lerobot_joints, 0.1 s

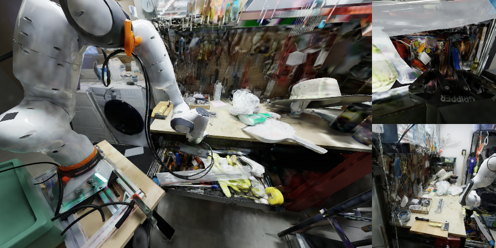R joints -26 33 -7 -130 24 150 -82, 384 -255 -137, -10 21 -97, -44 87 23, 38. Camera 30 -523 442, 64 49 -59, 59 -81 -2
{"j1.pos": -26.4, "j2.pos": 32.6, "j3.pos": -7.1, "j4.pos": -129.7, "j5.pos": 23.8, "j6.pos": 150.4, "j7.pos": -82.3, "grip.pos": 44}

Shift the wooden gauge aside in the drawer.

{"j1.pos": -26.7, "j2.pos": 33.5, "j3.pos": -7.0, "j4.pos": -129.0, "j5.pos": 24.0, "j6.pos": 149.9, "j7.pos": -82.6, "grip.pos": 44}
